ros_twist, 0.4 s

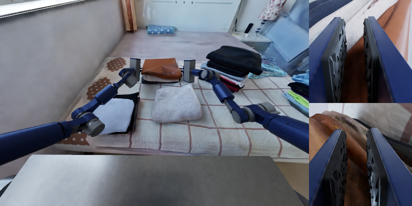R 887 -231 75, 87 23 -43, -42 -11 -90, 11. L 854 102 92, 87 -21 -45, 44 -10 89, 10. Base. Camera 116 0 539, 65 -1 -76, 0 -100 2

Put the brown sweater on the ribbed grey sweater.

right_twist: {linear: {x: 0.001, y: 0.008, z: 0.001}, angular: {x: 0.00, y: 0.00, z: 0.00}}
right_gripper: {position: 0.010}
left_twist: {linear: {x: 0.004, y: -0.010, z: -0.001}, angular: {x: 0.00, y: 0.00, z: 0.00}}
left_gripper: {position: 0.009}
cmd_vel: {linear: {x: 0.000, y: 0.000}, angular: {z: -0.002}}
